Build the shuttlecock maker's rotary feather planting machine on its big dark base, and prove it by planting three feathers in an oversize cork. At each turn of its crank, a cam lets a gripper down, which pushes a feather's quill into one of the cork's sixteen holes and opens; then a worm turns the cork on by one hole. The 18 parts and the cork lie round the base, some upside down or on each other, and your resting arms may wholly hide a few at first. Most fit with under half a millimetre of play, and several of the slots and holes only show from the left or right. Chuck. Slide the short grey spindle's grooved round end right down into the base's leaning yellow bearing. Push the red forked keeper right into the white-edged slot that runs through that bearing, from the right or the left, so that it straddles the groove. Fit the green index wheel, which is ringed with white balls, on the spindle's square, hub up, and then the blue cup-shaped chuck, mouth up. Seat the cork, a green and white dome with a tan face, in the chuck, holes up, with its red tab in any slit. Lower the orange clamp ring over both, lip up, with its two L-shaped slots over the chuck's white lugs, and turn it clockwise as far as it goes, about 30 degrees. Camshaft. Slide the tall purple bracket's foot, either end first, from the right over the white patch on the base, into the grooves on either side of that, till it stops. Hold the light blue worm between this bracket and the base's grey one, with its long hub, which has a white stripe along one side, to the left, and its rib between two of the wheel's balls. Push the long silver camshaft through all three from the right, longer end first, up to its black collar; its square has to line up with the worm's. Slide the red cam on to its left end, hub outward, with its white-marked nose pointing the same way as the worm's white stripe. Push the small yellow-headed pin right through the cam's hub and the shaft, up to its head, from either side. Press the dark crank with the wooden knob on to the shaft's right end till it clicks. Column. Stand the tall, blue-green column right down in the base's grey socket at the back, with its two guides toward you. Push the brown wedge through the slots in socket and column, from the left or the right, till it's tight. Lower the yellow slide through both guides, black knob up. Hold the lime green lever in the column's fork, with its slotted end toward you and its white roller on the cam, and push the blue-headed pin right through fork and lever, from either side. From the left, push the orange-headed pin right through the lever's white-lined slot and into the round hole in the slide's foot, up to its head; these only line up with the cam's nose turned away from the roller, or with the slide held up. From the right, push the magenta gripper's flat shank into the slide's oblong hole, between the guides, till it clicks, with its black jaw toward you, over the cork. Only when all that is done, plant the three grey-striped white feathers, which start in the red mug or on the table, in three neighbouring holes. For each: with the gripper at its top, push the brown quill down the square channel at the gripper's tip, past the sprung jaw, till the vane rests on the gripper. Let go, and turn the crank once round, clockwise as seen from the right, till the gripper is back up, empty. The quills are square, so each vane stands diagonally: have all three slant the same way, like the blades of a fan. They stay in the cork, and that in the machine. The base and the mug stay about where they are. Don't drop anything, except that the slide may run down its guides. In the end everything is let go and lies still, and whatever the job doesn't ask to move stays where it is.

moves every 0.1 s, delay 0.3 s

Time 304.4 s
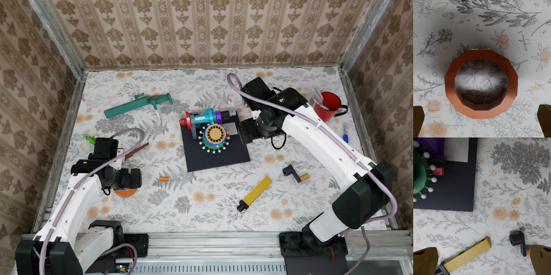C560 R536691364500595531596492526075 L424723339496596528600501509093

R540505466493503503500
R537507467493503503500
R536509466494505504500
R533511468495506504500
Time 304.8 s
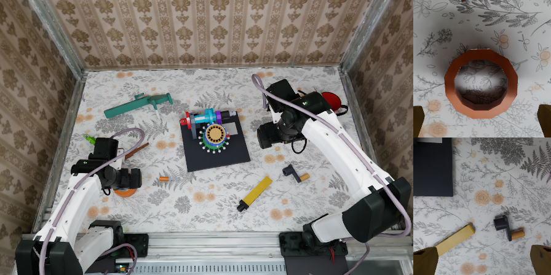C560 R550692359501597526597493521075 L424723339496596528600501509093

R531512469496506504500
R520507475497503504500
R514506479498503504500
R511506481498503504500
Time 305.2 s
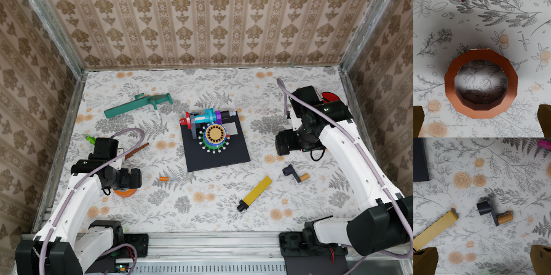C560 R563696353502598520599495513075 L424723339496596528600501509093

R512508480498504504500
R510506482499504503500
R507503484499503503500
R505502485500502503500
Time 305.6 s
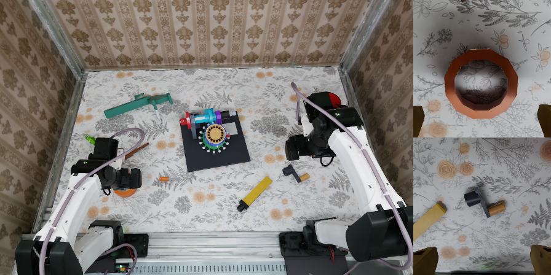C560 R570700349502599516600497508075 L424723339496596528600501509093

R504502486500503503500
R504503485500503503500
R504503486500503503500
R503502487500502503500
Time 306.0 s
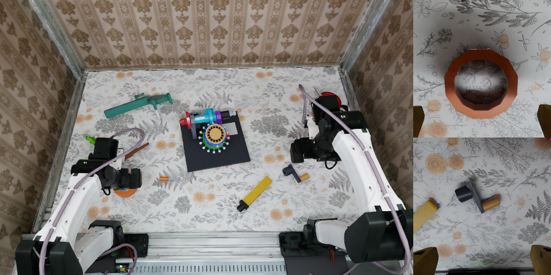C560 R573701347502599514600498504075 L424723339496596528600501509093

R500500488501501503500
R498499489501500503500
R497499490501500503500
R497498490502500503500
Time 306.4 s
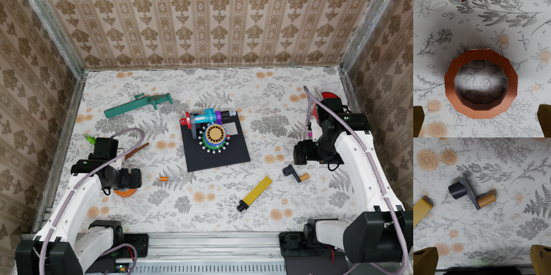C560 R575703346502599512600498501075 L424723339496596528600501509093

R497498490
R497498492
R498499496
R499501498
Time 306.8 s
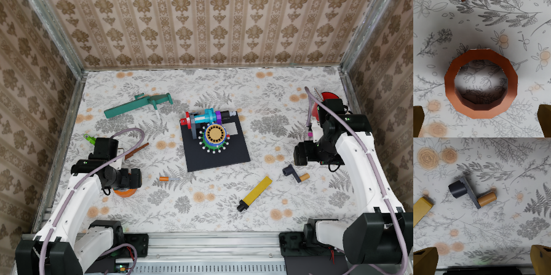C560 R575703345501599512600499501075 L424723339496596528600501509093

hold
hold
hold
L500503500
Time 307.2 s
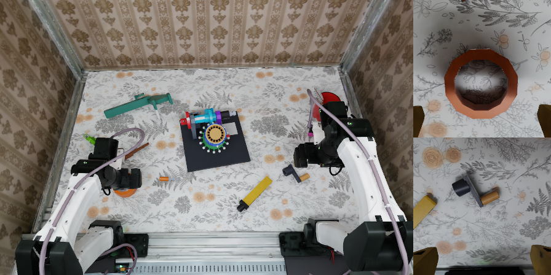C560 R575702344499599515600501501075 L424723339496596528600501509093

L499506501
L499509502
L499510504
L499509508502500499500
L499506509503499499500
L500505510503500499500
